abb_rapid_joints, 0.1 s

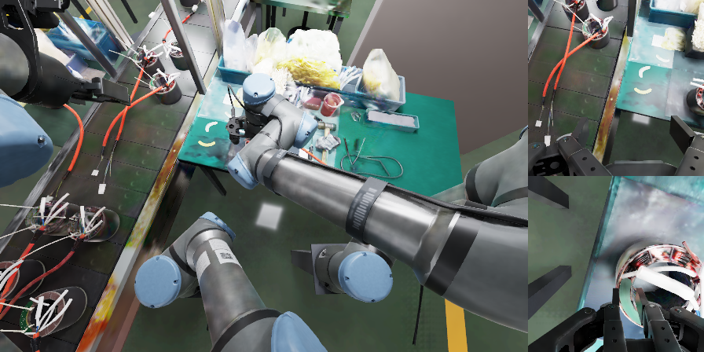R joints -42 -96 -118 -57 90 -46, 411 1 106, 0 0 -100, 100 6 0, 21. L joints -45 -53 -110 -84 71 41, 372 324 421, 48 2 -88, 0 -100 -3, 87. Camera 76 0 751, 35 -1 -94, -2 -100 1
T_ROB_R: MoveAbsJ [-41.6,-95.7,-117.8,-56.7,90.3,-45.8], vmax, fine, tool0;
T_ROB_R: g_MoveTo 20.8;
T_ROB_L: MoveAbsJ [-45.2,-53.2,-110.4,-84.0,71.4,41.1], vmax, fine, tool0;
T_ROB_L: g_MoveTo 87.1;

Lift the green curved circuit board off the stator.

T_ROB_R: MoveAbsJ [-41.5,-96.0,-118.1,-56.1,90.3,-45.8], vmax, fine, tool0;
T_ROB_R: g_MoveTo 20.2;
